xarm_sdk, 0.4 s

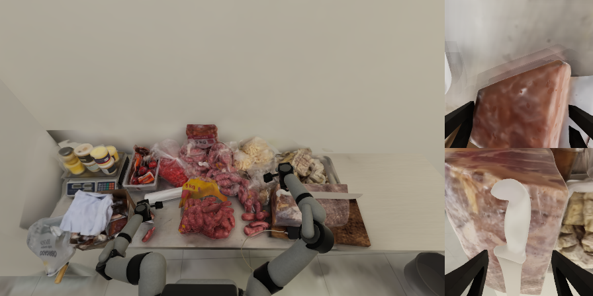R 527 -382 290, 0 -27 -96, 100 -3 1, 60. L 483 448 26, 16 21 -96, -91 -35 -23, 83. Camera -69 -68 1206, 69 3 -73, 2 -100 -2
right.set_servo_cartesian([527.1, -382.1, 290.1, 179.2, 15.8, 87.8])
right.set_gripper_position(563)
left.set_servo_cartesian([483.2, 448.1, 26.3, -166.5, 7.8, -67.2])
left.set_gripper_position(780)

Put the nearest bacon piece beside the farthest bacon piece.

right.set_servo_cartesian([527.2, -382.1, 290.1, 179.2, 15.8, 87.8])
right.set_gripper_position(566)
left.set_servo_cartesian([485.7, 449.6, 26.3, -165.8, 8.1, -67.2])
left.set_gripper_position(850)
